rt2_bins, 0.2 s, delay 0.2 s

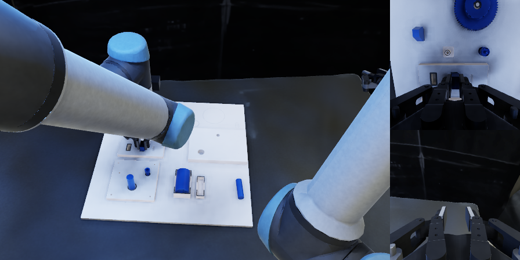R 512 -493 172, 89 -6 -45, -2 -99 10, 30. L 462 96 38, 0 0 -100, -16 -99 0, 11. Camera -101 42 717, 65 -9 -75, -12 -99 2

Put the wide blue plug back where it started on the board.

0 128 128 128 128 128 128 164 128 128 137 128 128 128 255
